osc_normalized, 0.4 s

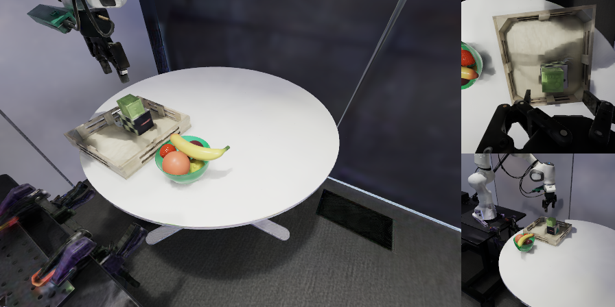R 537 144 211, 1 2 -100, 9 100 2, 88. Camera 241 -429 458, 60 36 -71, 53 -85 1

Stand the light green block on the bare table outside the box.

[0.006, 0.007, -0.102, -0.001, 0.013, -0.012, -1.00]
